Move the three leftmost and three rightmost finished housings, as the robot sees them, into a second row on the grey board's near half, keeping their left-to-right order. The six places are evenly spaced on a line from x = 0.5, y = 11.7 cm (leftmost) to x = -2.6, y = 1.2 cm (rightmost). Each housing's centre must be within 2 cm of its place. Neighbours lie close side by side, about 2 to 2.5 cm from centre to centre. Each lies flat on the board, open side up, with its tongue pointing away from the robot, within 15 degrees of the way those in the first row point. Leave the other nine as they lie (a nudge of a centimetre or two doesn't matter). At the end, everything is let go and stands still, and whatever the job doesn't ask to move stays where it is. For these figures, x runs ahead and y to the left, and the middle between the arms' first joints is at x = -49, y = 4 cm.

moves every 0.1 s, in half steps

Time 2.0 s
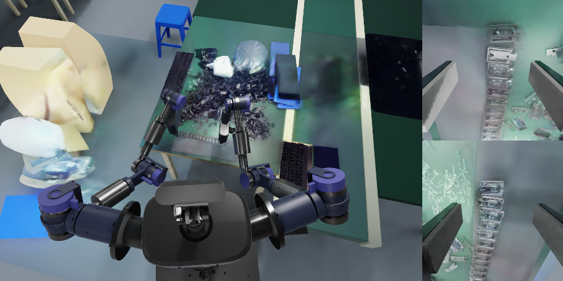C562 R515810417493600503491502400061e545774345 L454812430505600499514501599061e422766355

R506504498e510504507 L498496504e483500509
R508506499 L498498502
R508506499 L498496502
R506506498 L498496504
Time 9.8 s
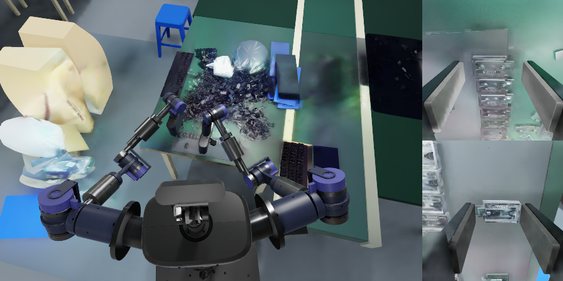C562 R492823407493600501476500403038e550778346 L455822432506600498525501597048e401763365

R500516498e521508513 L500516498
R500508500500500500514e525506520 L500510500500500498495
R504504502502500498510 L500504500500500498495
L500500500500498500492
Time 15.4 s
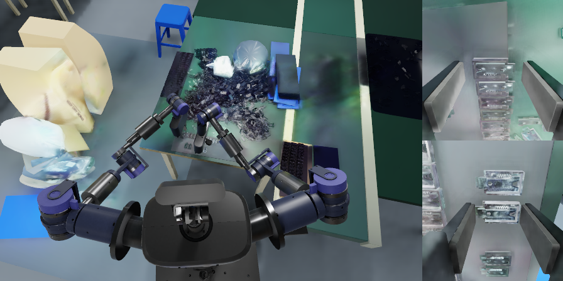C562 R486823408493600502477500403038e552775353 L459823432506600498527501596048e400760368

R500508500500500500514e511502509 L500510500500500500495
R500504500500500500510e511500513 L500504500500500500495
L500500500500500500492
L500500500500500500492
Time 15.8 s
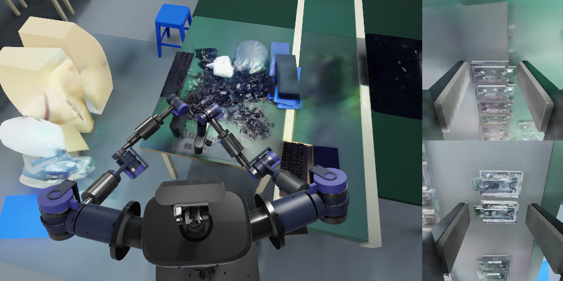C562 R486824407493600502477500403049e554776354 L459824432506600498527501596040e400760368

L500500500500500500492
L500500500500500500492
L500500500500500500492
L500500500500500500495
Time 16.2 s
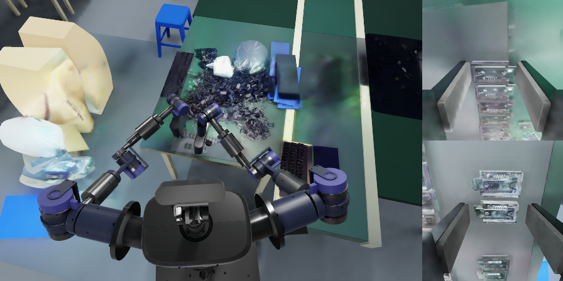C562 R486824407493600502477500403049e554776355 L459824432506600498527501596038e400760368

R500484500 L500484500500500500506
R500466500 L500464500
R525468514 L518464475
R548472529 L535472450
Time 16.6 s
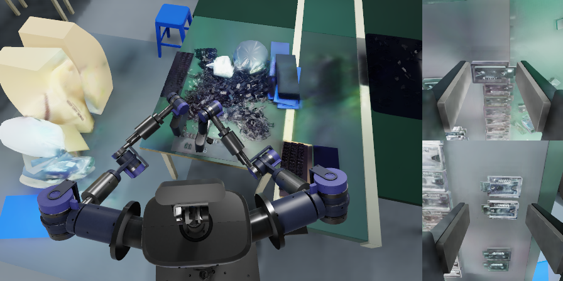C562 R489819409494600502477500403049e555775357 L462818429506600498527500596038e401760367

R565486540500504500500 L547488431500498500500
R571496543 L553498421
R570508539 L551510427500498500500
R562514534 L544514435
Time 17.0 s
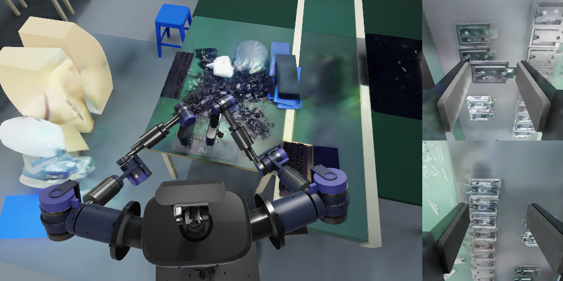C562 R503818418494600502475500403049e563776361 L472818414506600498525500597038e404766362

R533516520 L524516464
R508516507 L507518490e492498503
R500510500 L500510500e487494509
hold
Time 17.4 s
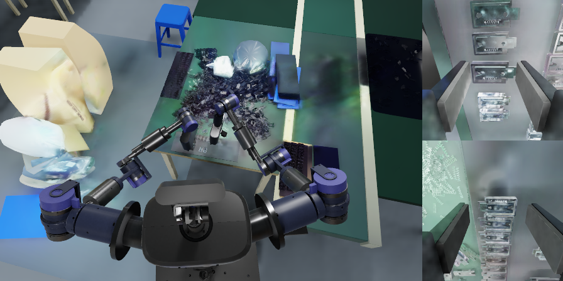C562 R506820420493600502474501403049e566777361 L474821410506600498525500597038e404767361

hold
hold
R500508500 L500506500
R502516498 L500514500
R502518498 L500516502
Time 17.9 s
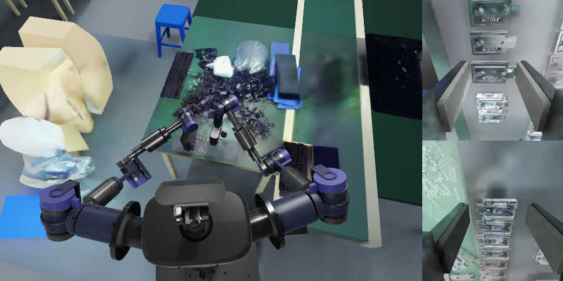C562 R506822420493600502475501403049e566778360 L475822410506600498525500597038e404767361

R500516500 L500516500
R500508500500500500495 L500508500500498500514
R500504500500500500495 L500504500500498502510e489492509
R500502500500500500492 Le489490511
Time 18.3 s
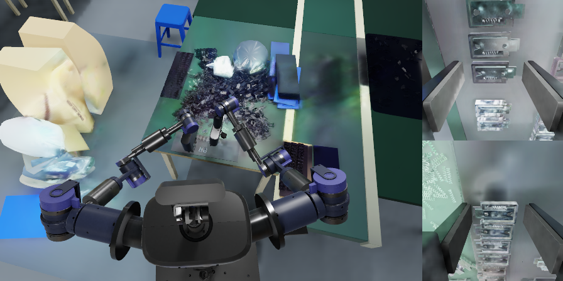C562 R506824419493600502475500403045e566779360 L475824410506600498524500597049e403767361

R500500500500500500492
R500500500500500500492
R500500500500500500492
R500500500500500500492
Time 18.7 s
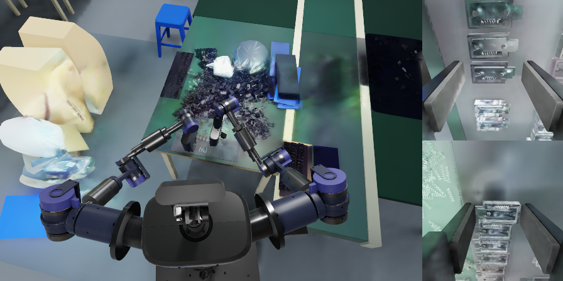C562 R505824419493600502476500403038e566779360 L474824410505600498524500597048e403767362

R500500500500500500495
R502482500500500500506 L500482500
R502464502 L500464500
R469468490 L476454506
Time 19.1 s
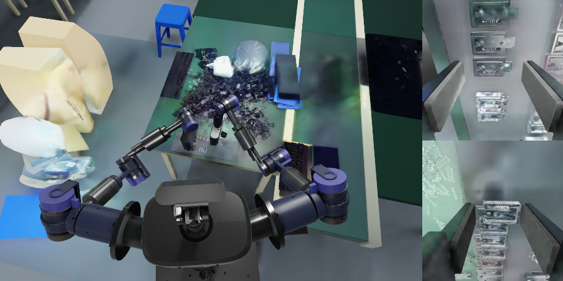C562 R505821419494600502475500403038e565777360 L474819410505600498524500597048e402765363

R437474478 L449452513
R416484466500496500500 L427454519
R408494464 L414456522
R412504464 L410464524
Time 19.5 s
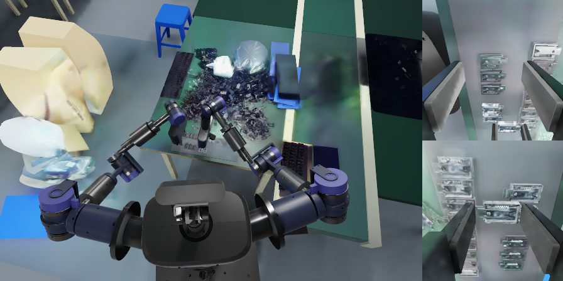C562 R489818412493600502476500403038e555773359 L458810415505600498524500597048e392764366

R422510469500496500500 L410470524
R457512483 L422480521
R486512495 L435488516
R500508500 L463496508
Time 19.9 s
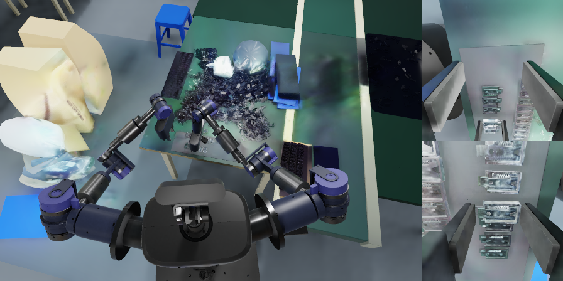C562 R480820409493600502478500402038e549771357 L443806419505600499524500597048e382764367

L490500503
hold
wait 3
R500508500
R498516498500502500500
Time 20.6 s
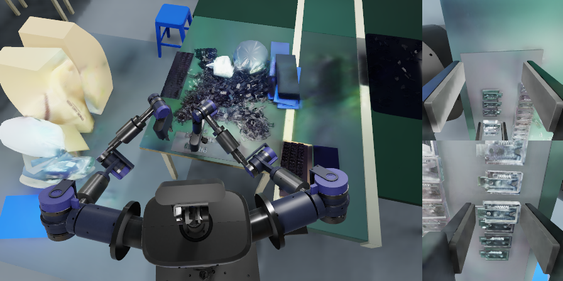C562 R480821409493600502478500403038e549771357 L442806419505600498524500597048e381764367

R500518498
R500516498
R500508500500500500514
R500502500500500500510
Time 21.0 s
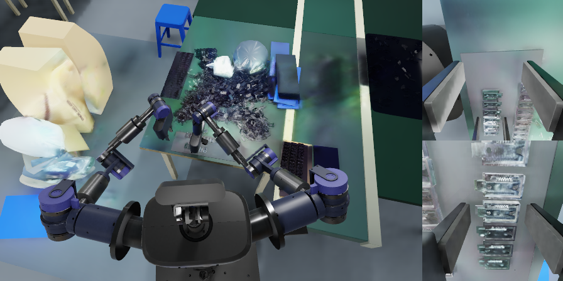C562 R480824409493600502477500403048e550772356 L442806419505600498524500597048e381764367

hold
hold
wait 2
R500482500
R500464500
